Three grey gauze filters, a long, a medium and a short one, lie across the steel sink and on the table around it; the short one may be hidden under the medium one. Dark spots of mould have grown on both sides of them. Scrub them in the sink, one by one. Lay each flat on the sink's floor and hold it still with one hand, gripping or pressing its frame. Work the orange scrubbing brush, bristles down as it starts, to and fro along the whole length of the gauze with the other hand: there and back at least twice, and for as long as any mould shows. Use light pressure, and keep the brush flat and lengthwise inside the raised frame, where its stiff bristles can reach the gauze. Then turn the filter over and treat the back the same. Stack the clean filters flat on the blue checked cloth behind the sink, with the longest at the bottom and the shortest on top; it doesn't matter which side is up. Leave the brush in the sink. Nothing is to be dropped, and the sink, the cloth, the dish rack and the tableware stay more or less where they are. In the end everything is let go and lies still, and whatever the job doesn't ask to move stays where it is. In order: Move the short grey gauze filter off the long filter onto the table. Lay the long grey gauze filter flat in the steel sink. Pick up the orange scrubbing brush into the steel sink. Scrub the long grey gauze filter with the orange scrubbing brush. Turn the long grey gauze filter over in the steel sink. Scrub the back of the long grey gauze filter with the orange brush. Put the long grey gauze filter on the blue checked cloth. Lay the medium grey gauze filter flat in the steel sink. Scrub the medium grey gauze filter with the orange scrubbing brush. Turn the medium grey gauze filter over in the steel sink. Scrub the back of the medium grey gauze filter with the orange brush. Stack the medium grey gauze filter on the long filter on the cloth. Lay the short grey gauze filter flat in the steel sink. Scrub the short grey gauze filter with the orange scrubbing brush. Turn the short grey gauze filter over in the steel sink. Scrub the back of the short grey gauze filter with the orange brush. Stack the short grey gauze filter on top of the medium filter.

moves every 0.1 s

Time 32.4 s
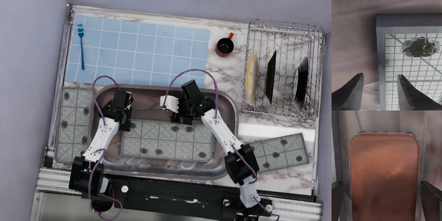C583 R512868297443582498505506600069 L453867280502600509600499494033

R506498503502500513500 L500516496
R504496506503500514500 L498517494
R500497507504499514500 L499516495
R501501502502499514500 L498516494
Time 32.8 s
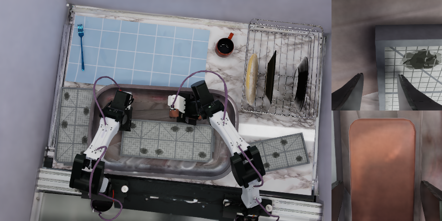C583 R514867297433574499505506600069 L453871280502600510600499494033

R503501502502499513500 L499516494
R501499505502499510500 L498514493
R502498504503499512500 L499510494
R503498503503499515500 L498510494
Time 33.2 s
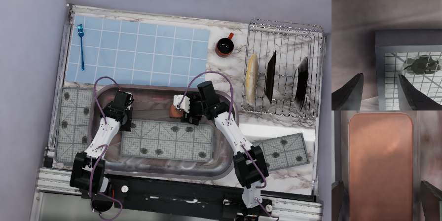C583 R515866298426568500505505600069 L453872280502600510600499494033

R504500501502499513500 L499510493
R502500504502499509500 L498510493
R498499505502499506500 L499510493
R496500502502499504500 L498510494
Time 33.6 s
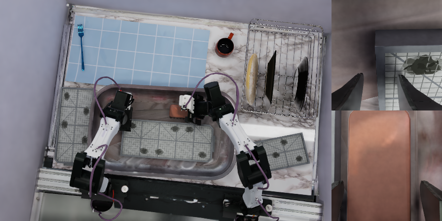C583 R516865298420560501505504600069 L453872280502600510600499494033

R498502500 L498510494
R499503499 L498510494
R500503499 L498510494
R500502500 L498510493
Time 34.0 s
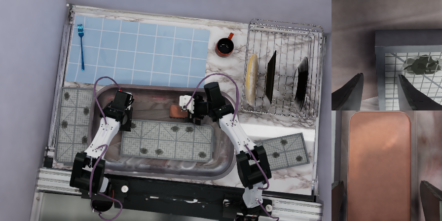C583 R516866298419559501504503600069 L453872280502600510600499494033

R501502500 L498510494
R501502500 L499510493
R501502500 L499510494
R501502500 L499510494
R501502500 L498510494
R501502500 L498510494
R501502500 L498510494
R501502500 L498510493
R501502500 L498510494
R501502500 L498510494
R501502499 L498510494
R500502499 L499510494
R500502499 L499510493
L498510493
L498510494
L498510494
L498510494
L498510494
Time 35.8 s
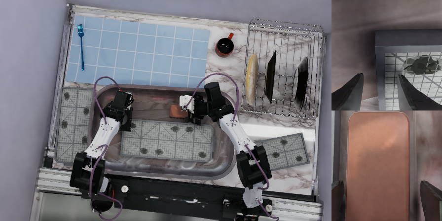C583 R516866298419558501504503600069 L453872280502600510600499494033

R500502499499500499460 L498510493
R500501499499500499460 L499510494
R500501500499500499460 L499510494
R500501500500500499460 L498510494
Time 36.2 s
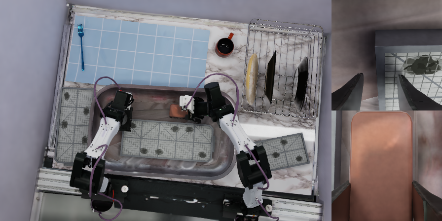C583 R516866298419558501504504600051 L453872280502600510600499494033

R500501501500500499460 L498510494
R500501500500500499460 L498510494
L498510494
L498510493
R501486501 L498510494
R501472501 L499510493
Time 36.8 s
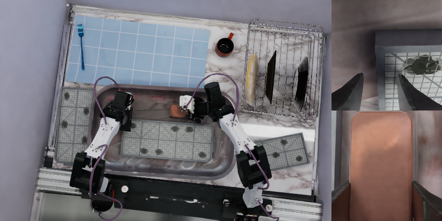C583 R516865298419559500504505600050 L453872280502600510600499494033

R501453500 L499510494
R499437499 L498510494
R500433490504500502490 L498510494
R501434479505500502490 L498510494
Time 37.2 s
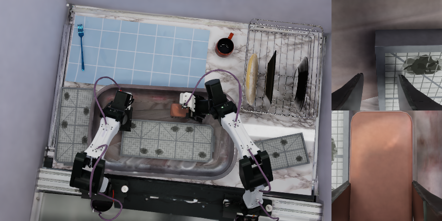C583 R517854297420560500504506600050 L453872280502600510600499494033

R505449458504500502490 L498510494
R505466440 L498510494
R506484423 L499510494
R504490422 L499510493
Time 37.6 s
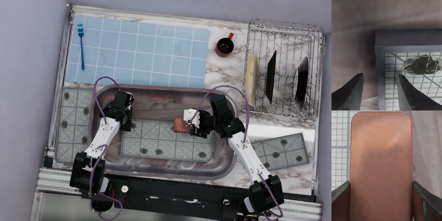C583 R520846277421561498503507600050 L453872280502600510600499494033

R501495440504501503490 L498510494
R500499457505502504490 L498510494
R497511479506502504490 L498510494
R496523491505502503490 L498510494
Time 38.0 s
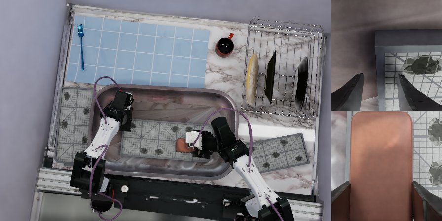C583 R523849260421561498503507600050 L453872280502600510600499494033

R494528501505502503490 L498510494
R494527506506502504490 L498510493
R492520510506501504490 L499510493
R492516511506501504490 L499510493
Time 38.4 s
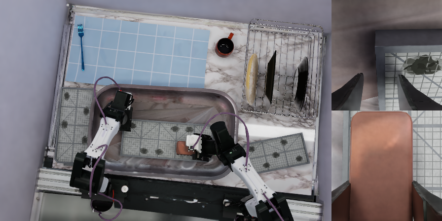C583 R523858259421561499504507600050 L453872280502600510600499494033

R492512510505501504490 L498510494498499500467
R493512508505501504490 L498510494498499500467
R494508507504501503490 L495510494498500502478
R494503506503500503490 L495511492498500502494
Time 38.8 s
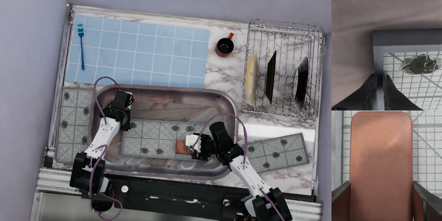C583 R523862260420560500504505600050 L454872280503599510600497495007

R494499506503500503490 L496510492498500502493
R495499505503500502490 L496510492498500502493
R495498504503500502490 L496510492497500502493
R495498504503500502490 L496510492497500502493
